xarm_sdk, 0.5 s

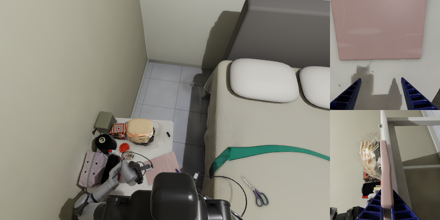R 250 -64 10, 82 56 -8, -6 -5 -100, 12. L 209 191 53, 7 -20 -98, -93 -37 1, 69. Camera 72 -5 1328, 46 3 -89, 3 -100 -2
right.set_servo_cartesian([250.0, -64.0, 9.8, -94.4, -0.5, -55.7])
right.set_gripper_position(101)
left.set_servo_cartesian([209.2, 191.3, 52.8, 179.4, -12.5, -68.4])
left.set_gripper_position(569)

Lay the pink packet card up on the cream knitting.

right.set_servo_cartesian([255.7, -62.6, 44.1, -94.0, -0.2, -55.8])
right.set_gripper_position(0)
left.set_servo_cartesian([218.2, 212.6, 76.1, 180.0, -14.2, -66.7])
left.set_gripper_position(561)
